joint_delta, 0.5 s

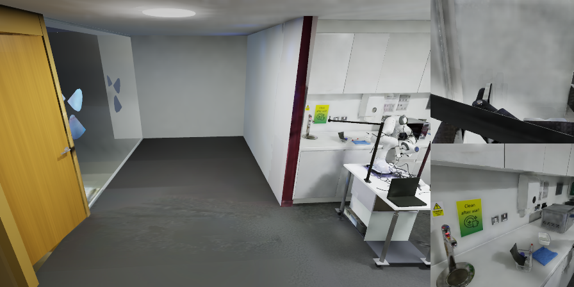R joints -42 43 -25 -116 104 111 -60, 400 -483 -103, 86 7 -51, 50 5 86, 87. Camera -2469 1889 1141, 93 0 -36, 0 -100 0

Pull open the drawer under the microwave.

R542471456477425581561499
